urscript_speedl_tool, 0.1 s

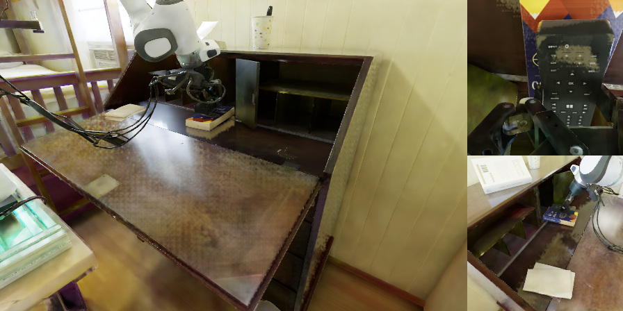R -89 218 848, 23 87 44, -89 0 46, 58. Camera 294, 0 47 88, 100 0 0

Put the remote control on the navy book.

speedl(in_tool([0.001, 0.003, 0.040, 0.00, 0.00, 0.00]), a=5)
rq_move(204)
